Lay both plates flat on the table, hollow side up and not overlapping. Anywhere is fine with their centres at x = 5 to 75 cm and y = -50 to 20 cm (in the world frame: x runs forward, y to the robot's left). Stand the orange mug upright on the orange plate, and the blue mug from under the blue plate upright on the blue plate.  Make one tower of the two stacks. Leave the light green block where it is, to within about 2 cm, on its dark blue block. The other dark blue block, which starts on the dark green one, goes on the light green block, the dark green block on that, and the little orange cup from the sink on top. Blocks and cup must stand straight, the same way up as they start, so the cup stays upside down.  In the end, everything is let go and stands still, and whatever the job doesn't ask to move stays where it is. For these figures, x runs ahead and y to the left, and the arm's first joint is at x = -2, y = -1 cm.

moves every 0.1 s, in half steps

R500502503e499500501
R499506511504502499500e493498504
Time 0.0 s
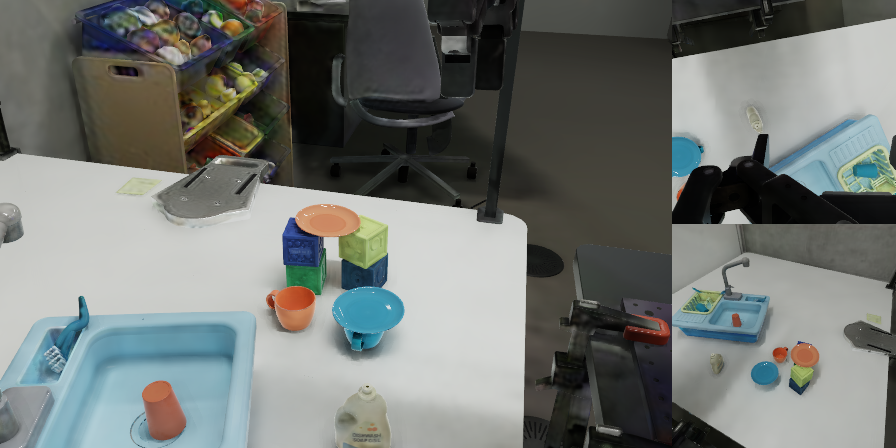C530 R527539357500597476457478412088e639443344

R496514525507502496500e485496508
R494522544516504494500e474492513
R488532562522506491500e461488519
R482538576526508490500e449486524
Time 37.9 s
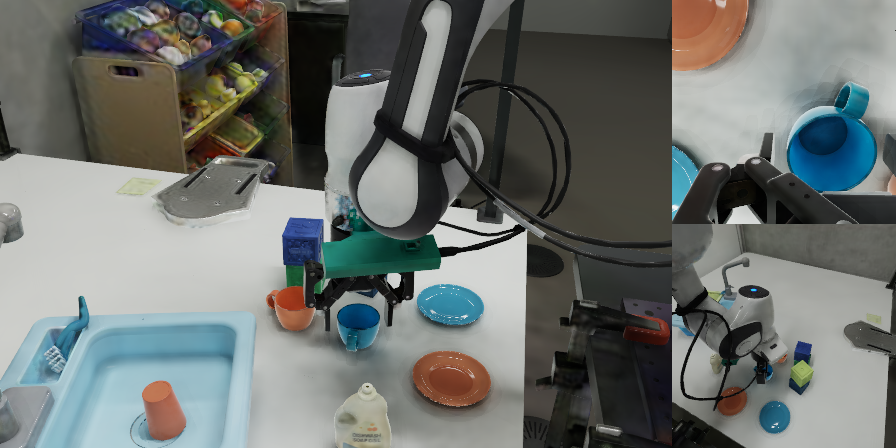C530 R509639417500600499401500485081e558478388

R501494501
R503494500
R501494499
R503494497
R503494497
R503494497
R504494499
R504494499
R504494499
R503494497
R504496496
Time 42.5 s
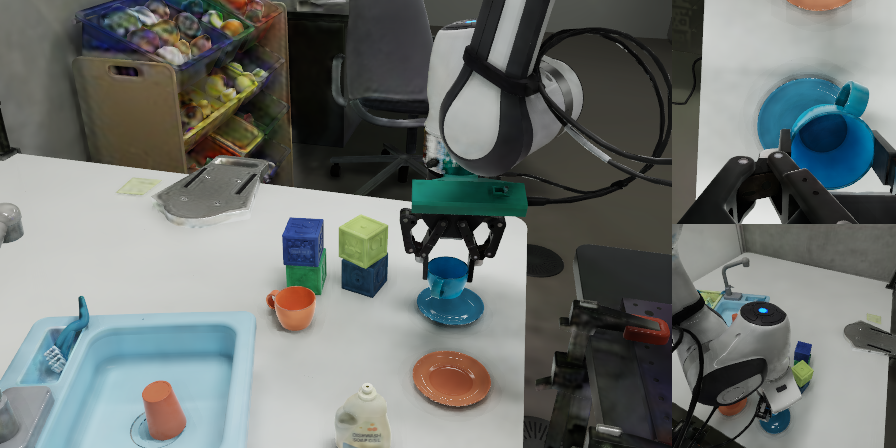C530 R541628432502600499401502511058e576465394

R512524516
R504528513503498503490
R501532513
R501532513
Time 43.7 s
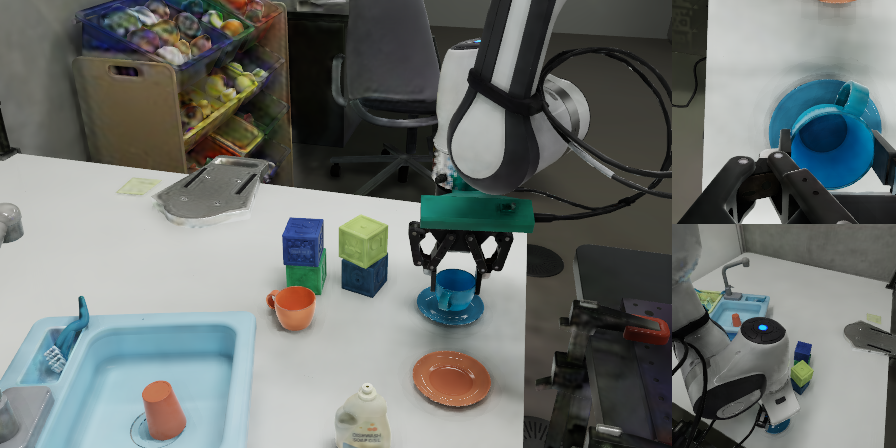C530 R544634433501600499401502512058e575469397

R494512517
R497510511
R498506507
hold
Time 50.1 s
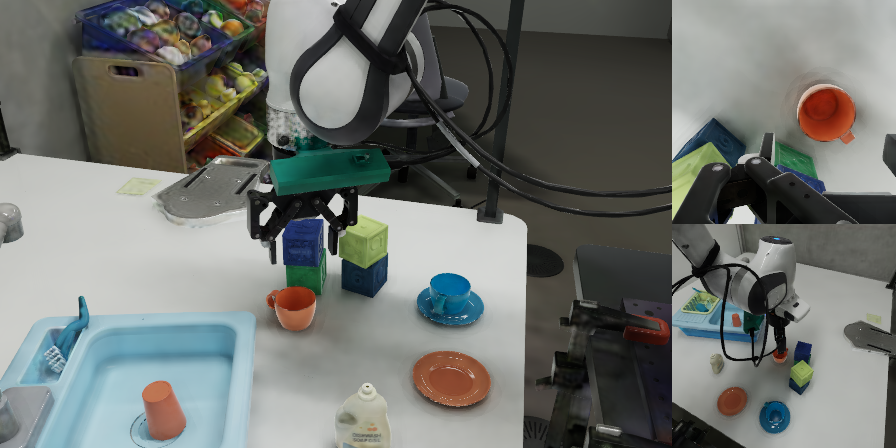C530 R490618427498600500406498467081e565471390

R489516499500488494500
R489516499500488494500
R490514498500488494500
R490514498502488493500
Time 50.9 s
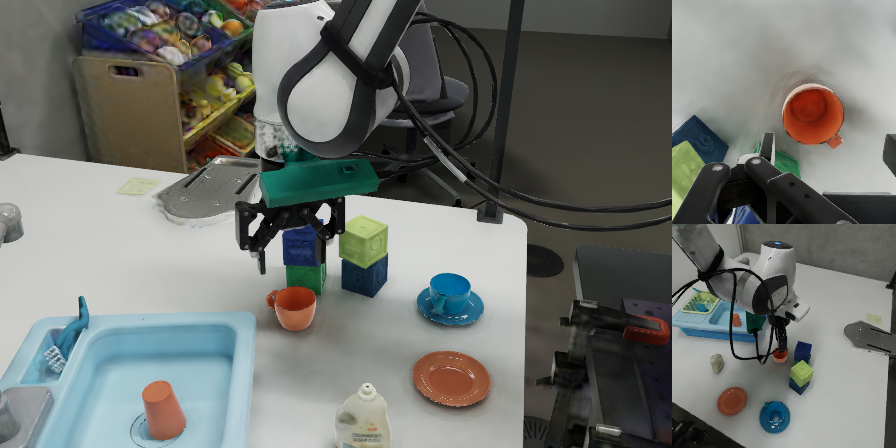C530 R486621426497600500407497463081e563475391

R507500502502494493500
R507500502502494493500
R506500500500494494500
R504500502
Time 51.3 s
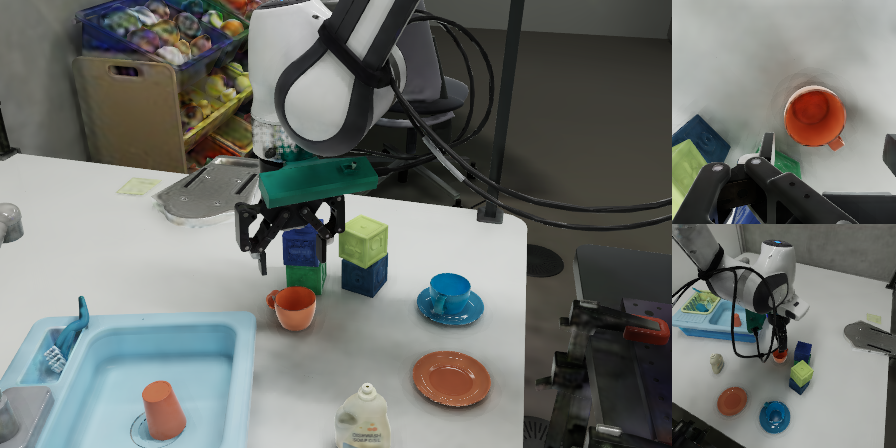C530 R487621426500600499408500461081e563475391

R504500504
R504500504
R503502503
hold
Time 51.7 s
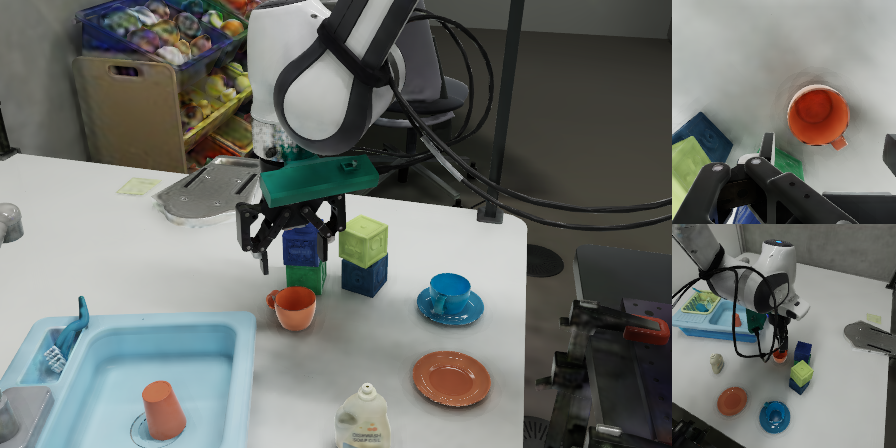C530 R487621427501600500408500460081e562475391

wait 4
R494526503
R491548505
R491550505
R490558507
R488554505
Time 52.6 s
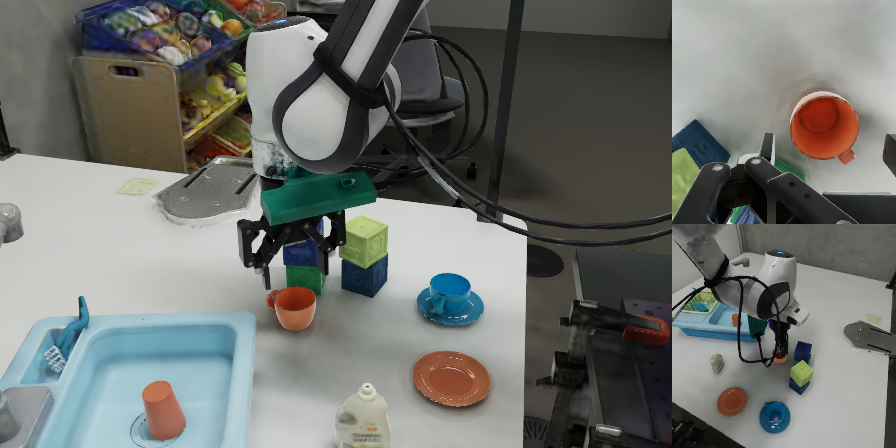C530 R488628427502600499408502460081e560480392

R488548505
R488542505
R488534505
R490528504503502506500
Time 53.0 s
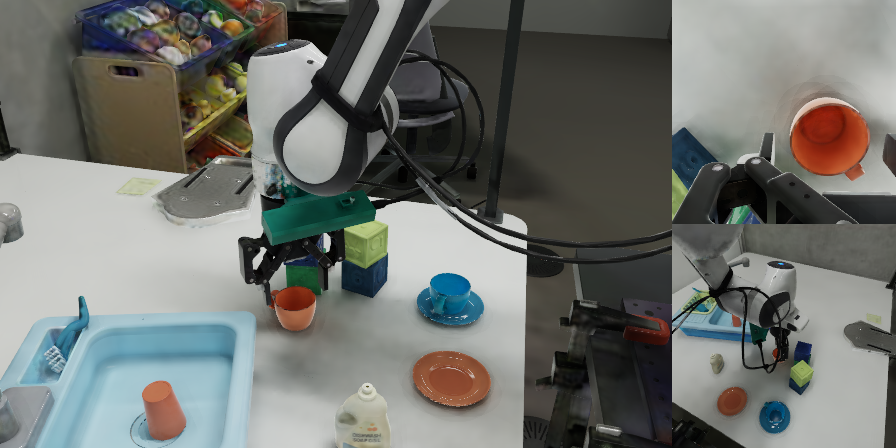C530 R487634427502600499409502460081e558484393

R491524502503504506500
R493522501
R494520500
R494518500
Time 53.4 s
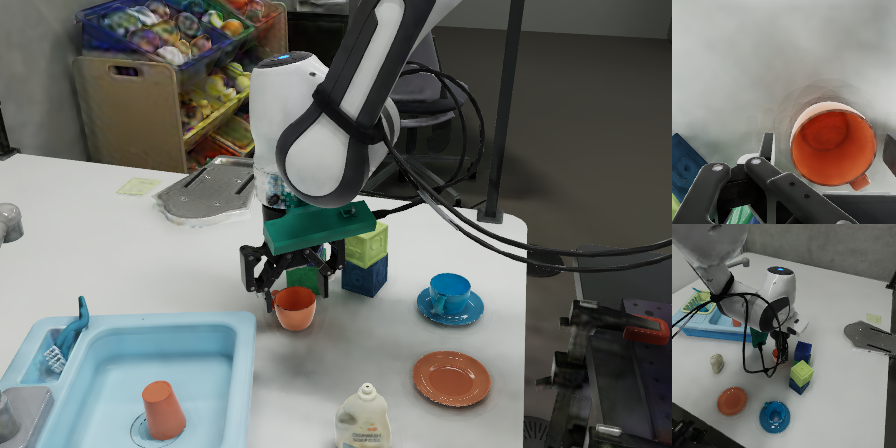C530 R487638427502600499409501459081e557486394

R494512500
R493508501
R493504501
R493502501
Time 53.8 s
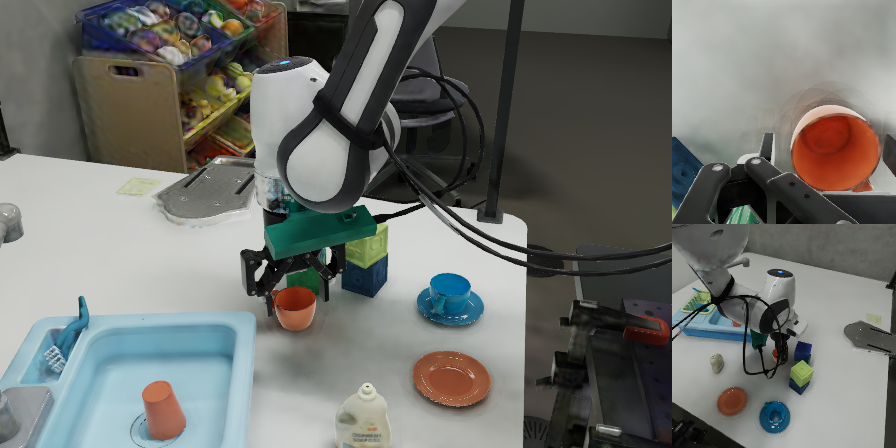C530 R488639427502600499409501459081e556487394

R493500501
R493500501
R494502500
R499502499
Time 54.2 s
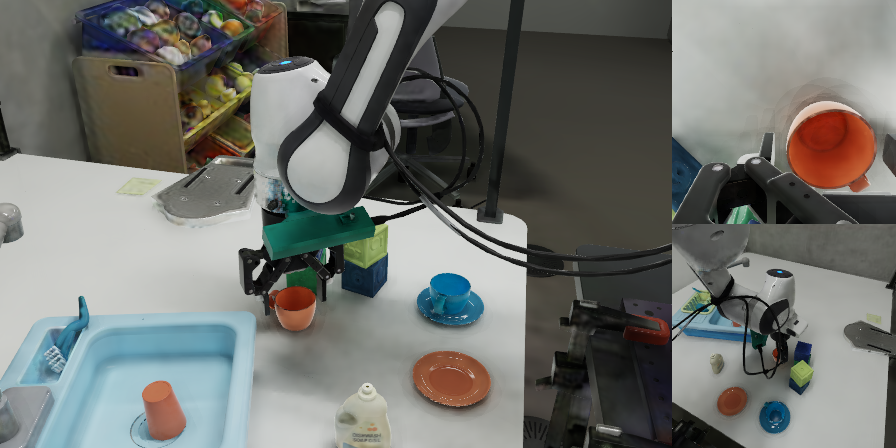C530 R487639427500600500408500460081e556487394

hold
hold
hold
hold
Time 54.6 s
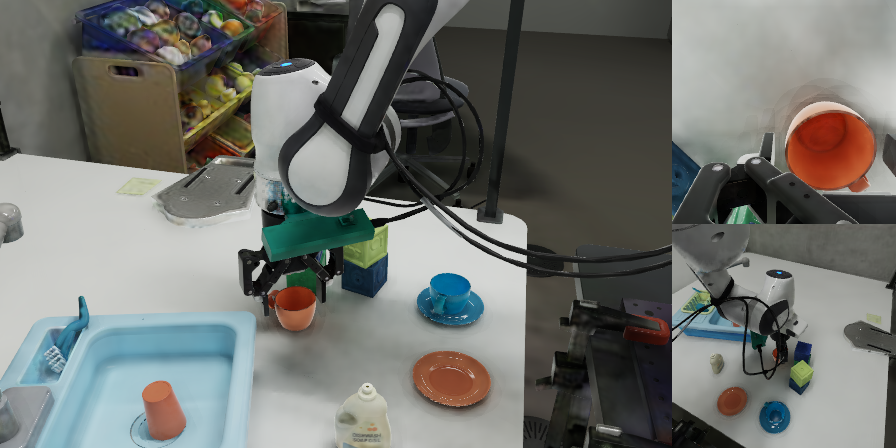C530 R486639427500600500408500461081e556488394

hold
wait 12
R500496500500498500460
R500496500500498500460
R500496500500500500460
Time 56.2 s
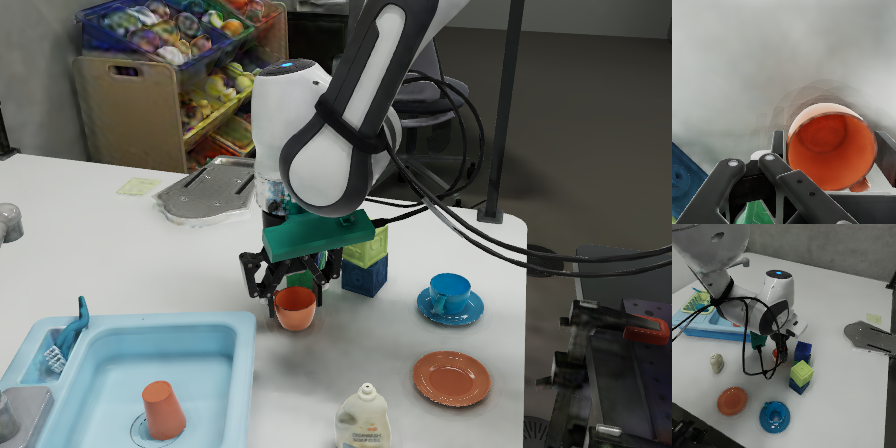C530 R487639427500600500408500461063e556488394

R501496499500500500460
R501498499499500499460
R501500499499500499460
R501500499499500499460
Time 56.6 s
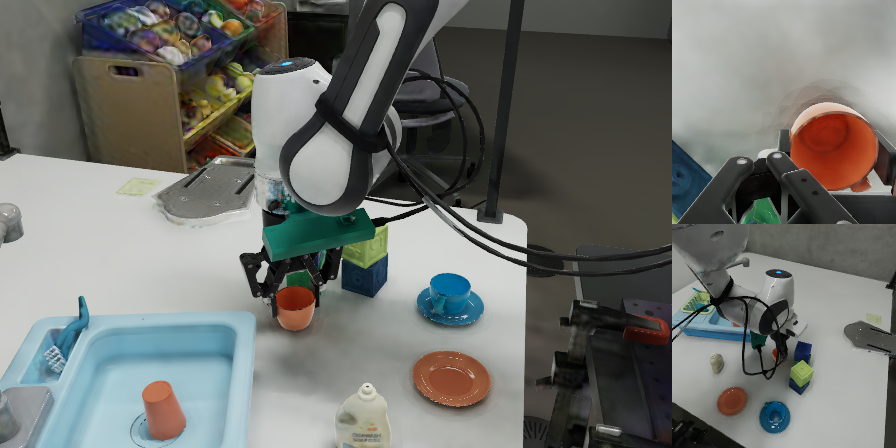C530 R487639427500600500408500461059e556487394

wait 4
R501490499
R500478500
R507456496
R515438489
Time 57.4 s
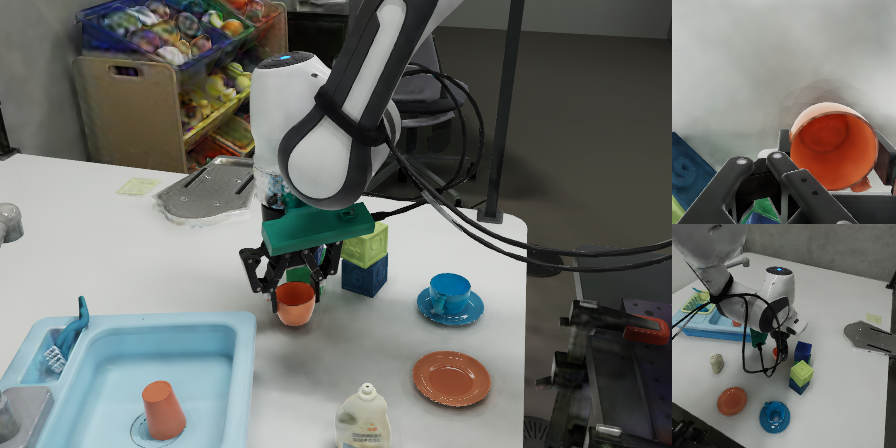C530 R487636427500600500408501461059e557485394

R541438474
R563444459
R575454451
R581466446
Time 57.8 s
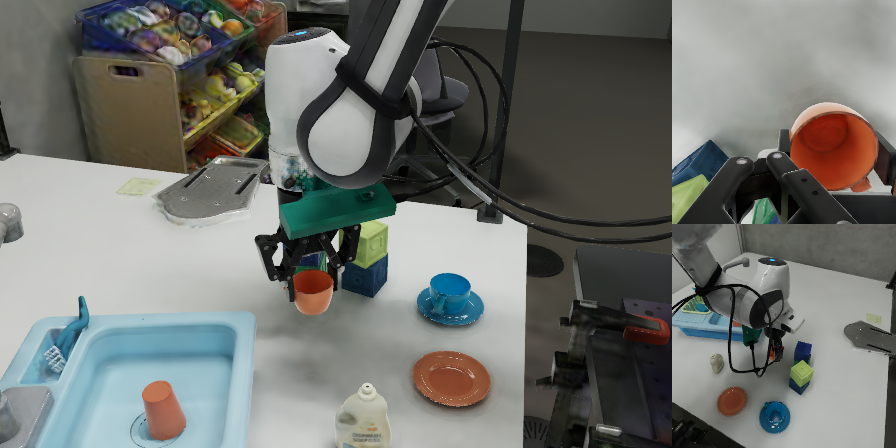C530 R495629423502600500408502461059e561477391

R582472445
R584478443
R562482458
R561484461
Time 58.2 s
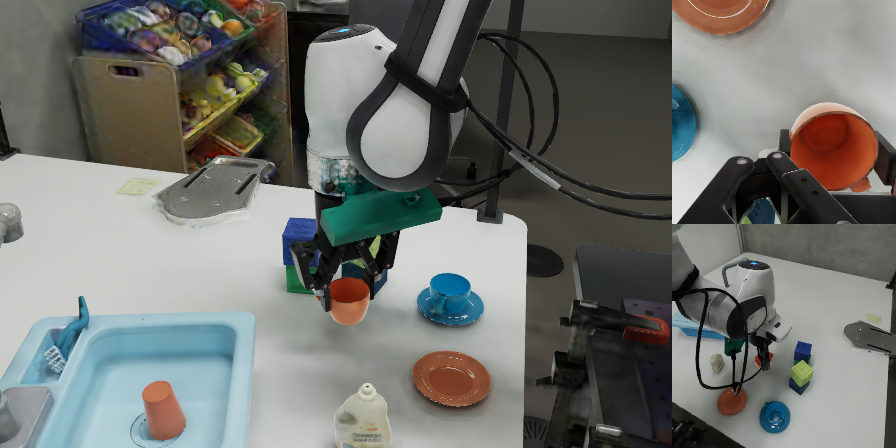C530 R506627415503600499408502460059e566469389

R563484462503502506490
R573488458503502506490
R557488467504502504490
R558490466504502504490
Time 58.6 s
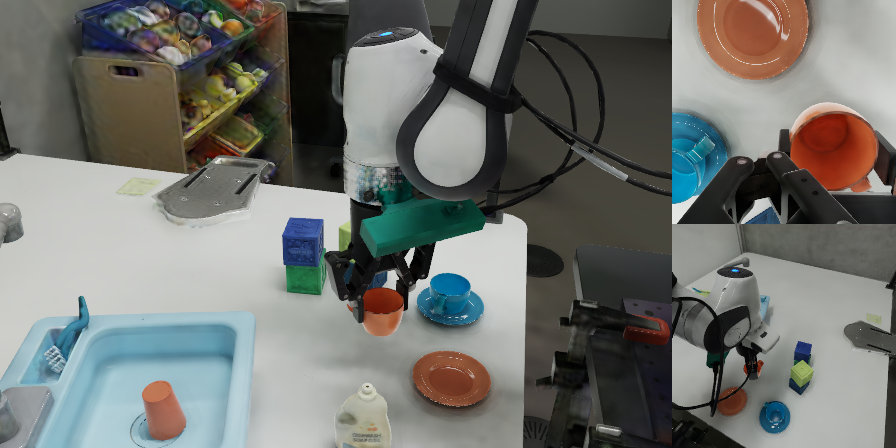C530 R517627409503600498408502460059e569465387

R560492465504502504490
R567494458503502506490
R550494468503502506490
R548500467503500506490
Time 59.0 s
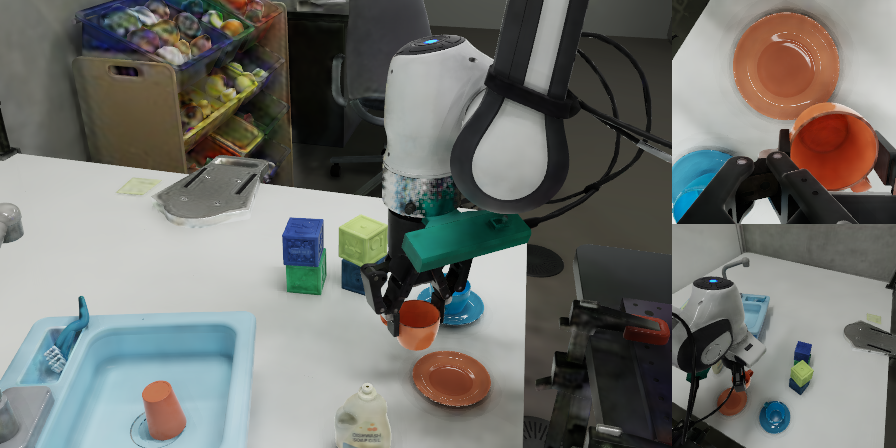C530 R528627403503600498408502460059e571463384

R544504471504500504490
R541508471504502504490
R535510473504502504490
R525506480503502506490
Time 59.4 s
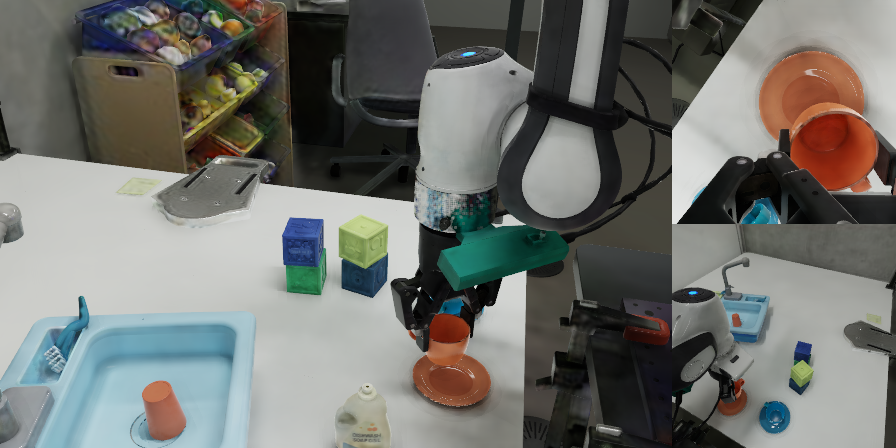C530 R536629398503600499408502460059e570462382

R512512489503500506490
R501516499
R494522503
R490526504
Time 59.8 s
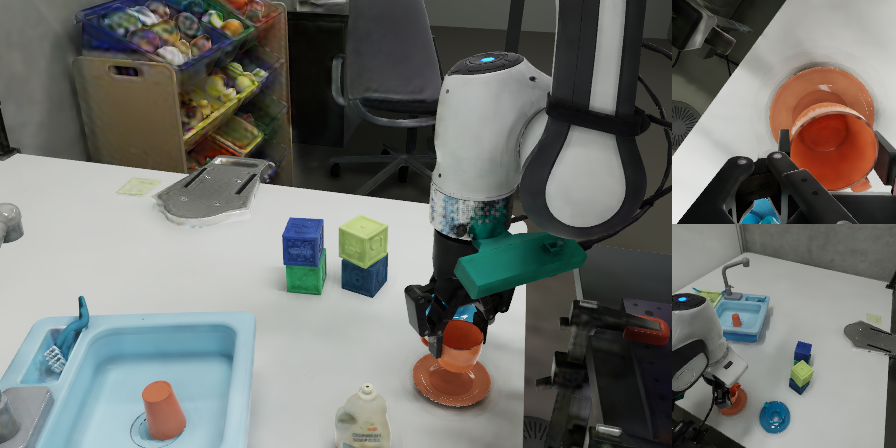C530 R539630397502600499408502460059e568462381

R489530502
R489532502
R487534504
R487530506
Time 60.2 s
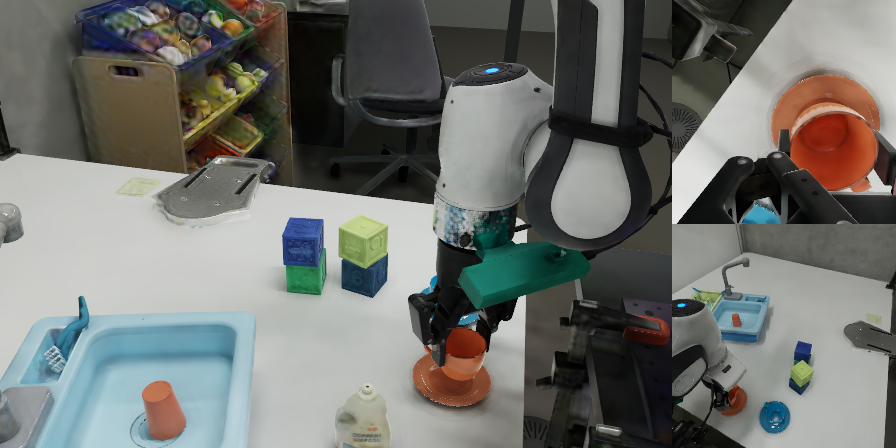C530 R540632396502600499408502460059e566464381

R484524509
R481518509
R478516512
R478514512
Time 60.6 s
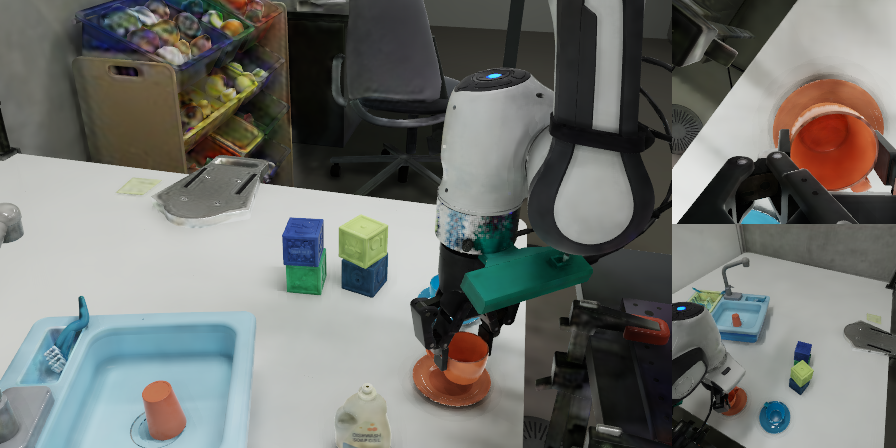C530 R540633395502600499408501460059e565465382

R478514512
R482514510
R487512506
R493508504
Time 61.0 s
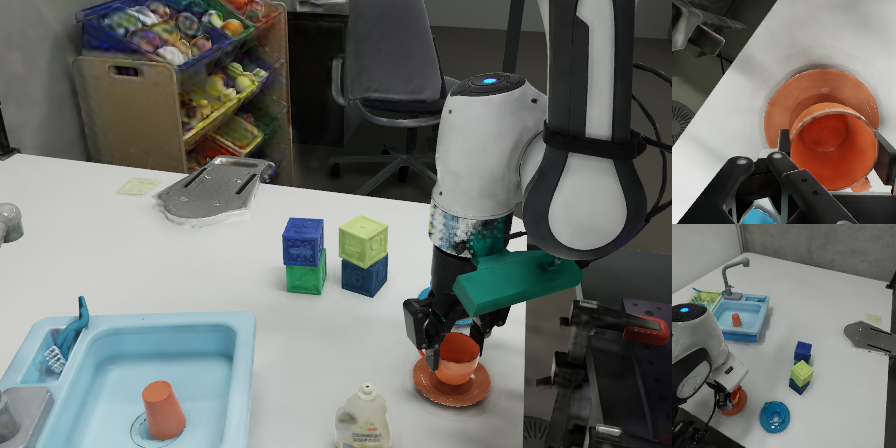C530 R538635397500600500408500460059e564467382

R499504501
hold
R501496499
R501496499
R501494499
R501494499
R501494499
R501494499
R501494499
R501494499
R501496499
R501496499
R501496499
R501496499
R503496497
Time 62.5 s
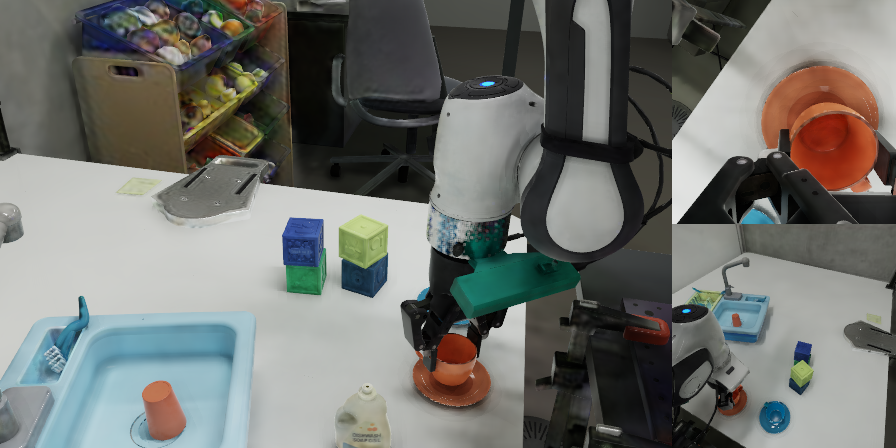C530 R538635397500600500408500460059e563468382

R503498497
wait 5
R497510503
R496520504
R497522503
R499524501
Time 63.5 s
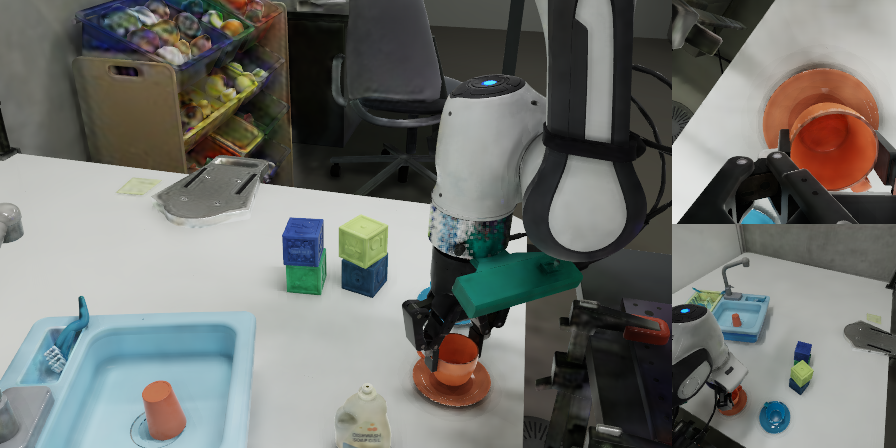C530 R538635397500600500408500461059e563468382

R499524501500500500522
R497522503500500500522
R496520504500500500521
R494520505500500500514
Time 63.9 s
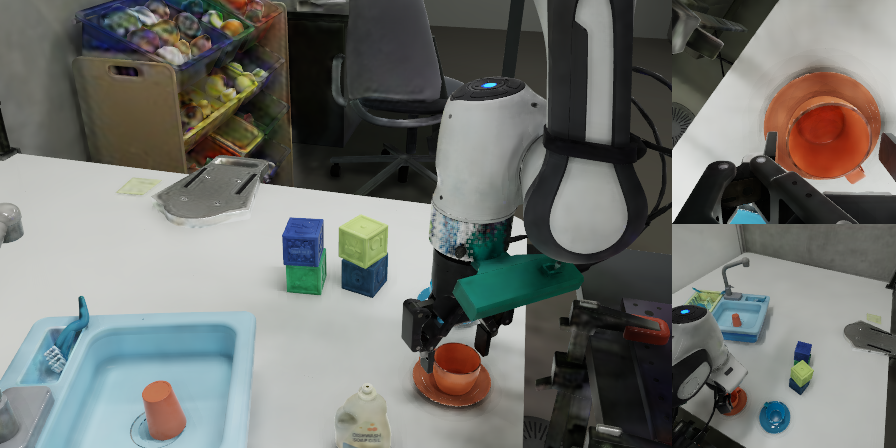C530 R538636396501600500408500461078e563468382

R494520505500500500505
R494518505
R494516505
R496510504
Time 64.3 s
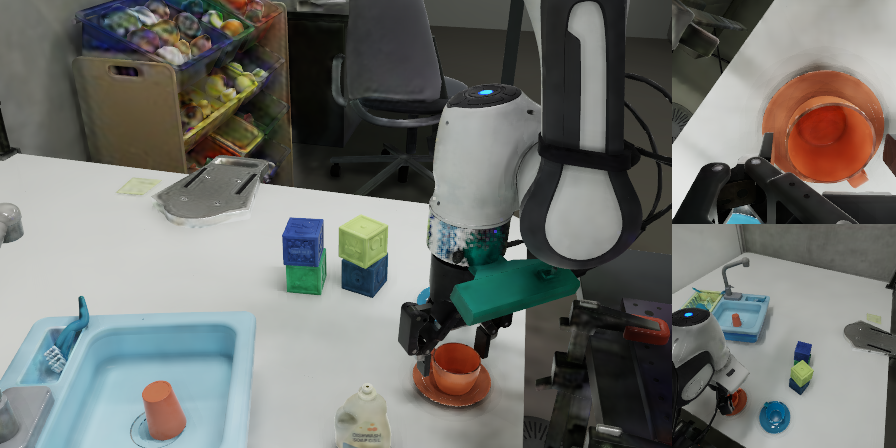C530 R538638397501600500408501461081e562470383

R497504503
hold
R500496500
R501494499
R501464499
R501434499
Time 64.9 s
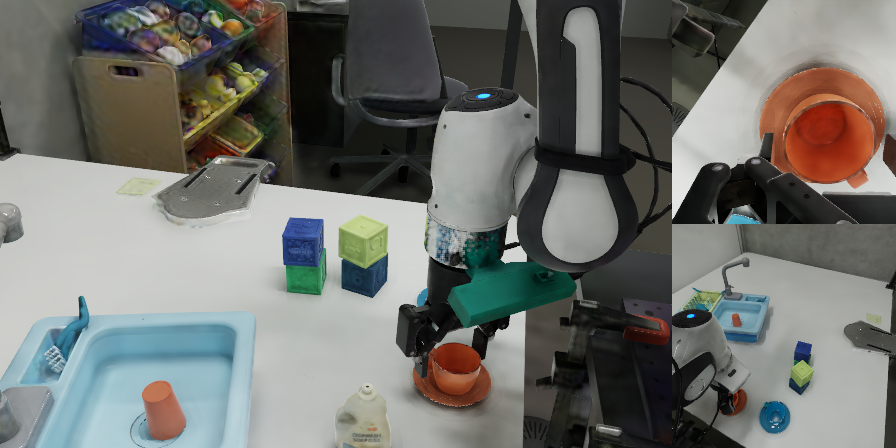C530 R537638397500600500408500460081e562469383

R503388497
R509350495
R516322494
R524356497
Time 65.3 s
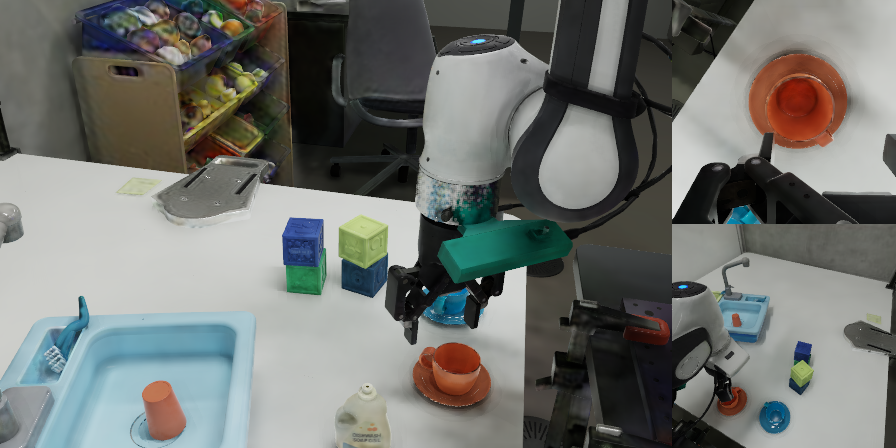C530 R533623397499600499408499462081e574458381

R534354499
R538386495
R534406490
R533436495502496496500
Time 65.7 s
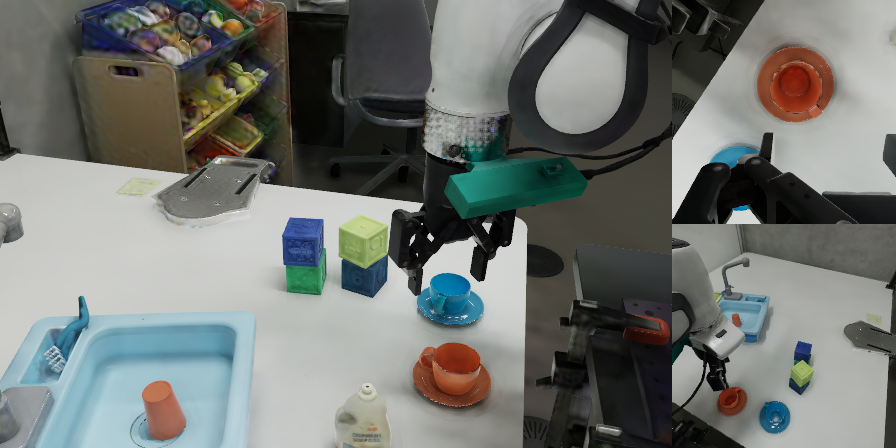C530 R534607397498600500407498463081e589447373

R533460495502496496500
R530478494499496496500
R527488494499496496500
R523490495499496496500
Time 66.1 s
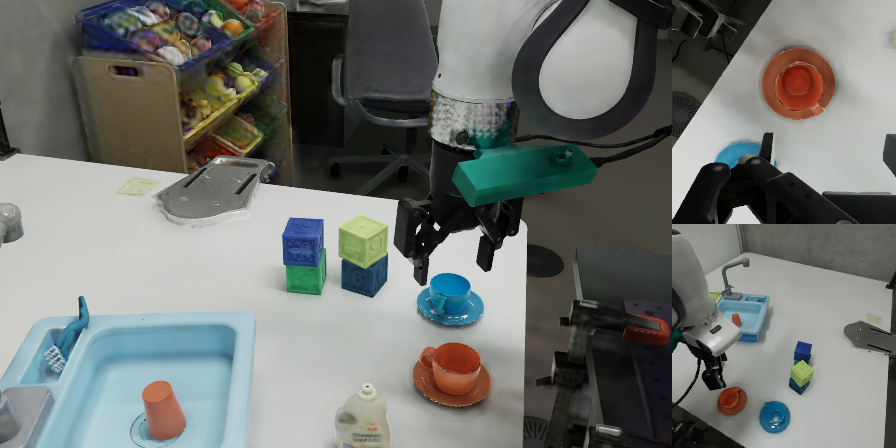C530 R535605397499600500407499462081e592445370

R521490497499496496500
R517490498
R511490501
R506492500
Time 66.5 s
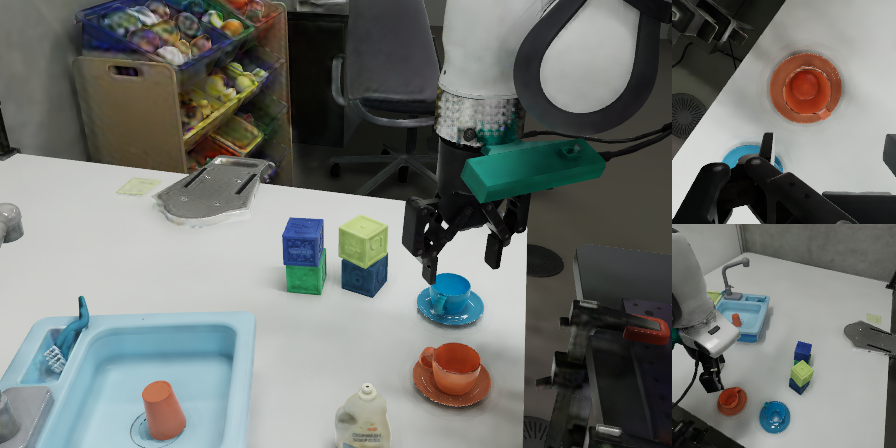C530 R537604397500600500408500461081e594445368

hold
hold
hold
R497504500
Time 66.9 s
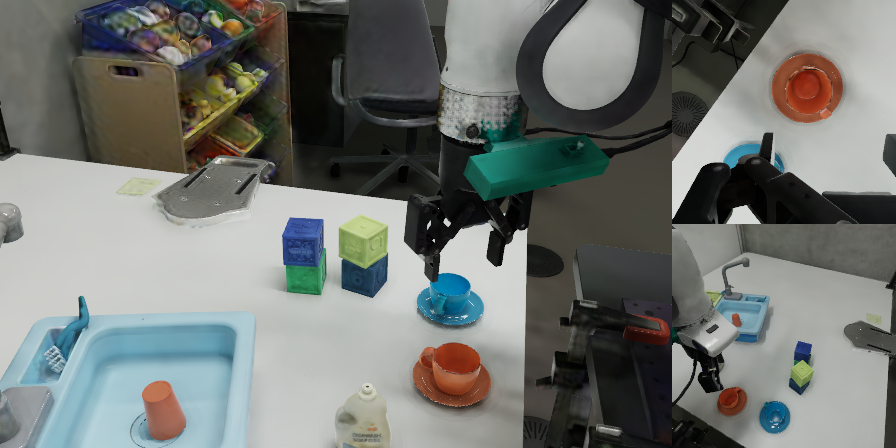C530 R538603397501600500408500461081e595444367

R497504500
R497504500
R497504500
R497504500
R497504500
R497504500
R497504500
R497504500
R497504500
R497504500
R497502503
R496500504
R496500504
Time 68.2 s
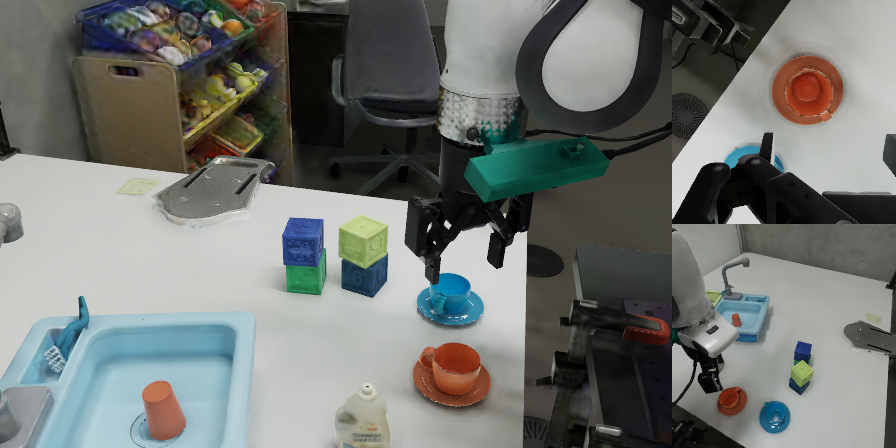C530 R538603396501600500408501461081e594444368

R496500504
hold
R496500504e497502503
R488500511500494500500e495504507
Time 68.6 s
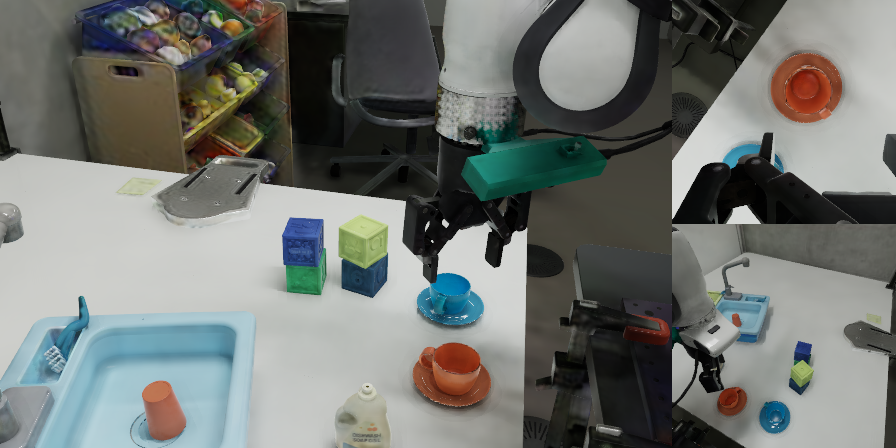C530 R537603397500600500408500461081e594445368

R475500520499488501500e488506514
R460500533499480501500e479512522
R447502548497474500500e470518530
R436504558496468498500e460524536
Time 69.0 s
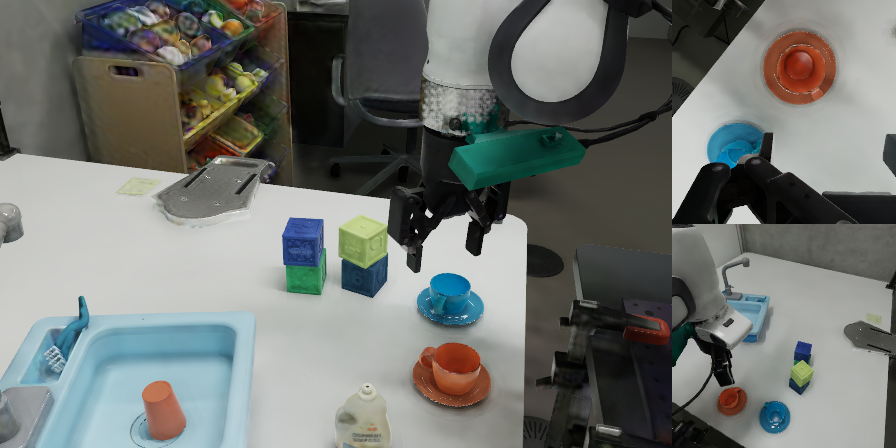C530 R532603403499600500412499453081e592446371

R426508567494462500500e451530541
R417512575493458498500e443536544
R414516584493452498500e435542545
R411518589494448497500e431548543
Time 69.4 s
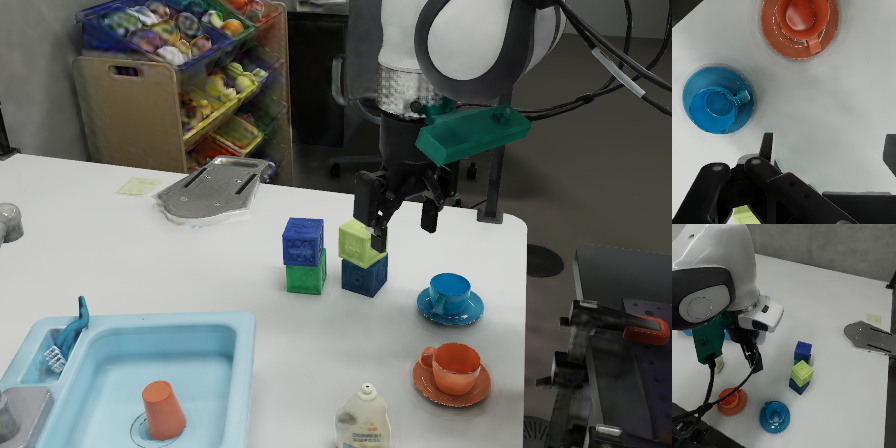C530 R521603415498600498423498436081e585450376

R410520592496446498500e427554542
R409520593496444498500e425558536
R410520592497442497500e423560532
R412520591499442499500e422562524
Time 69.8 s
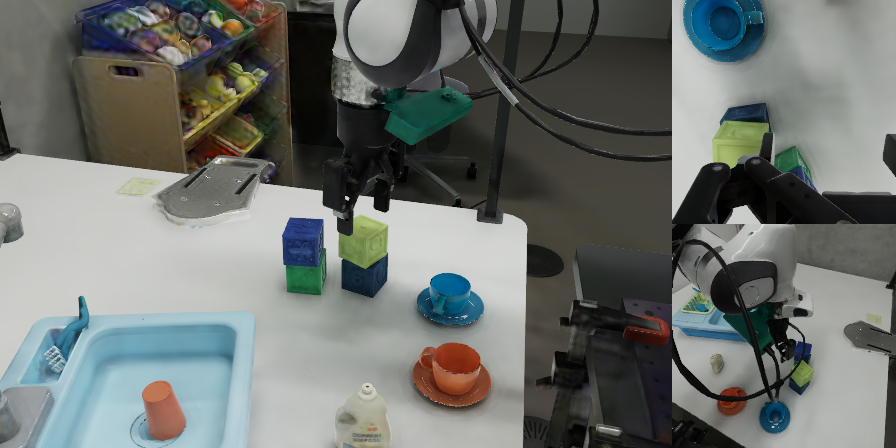C530 R509605429499600498443498418081e576457381

R414518586499442499500e425564519
R418516579501442499500e427564512
R421512571501444499500e432560508
R426508561501448499500e439558504
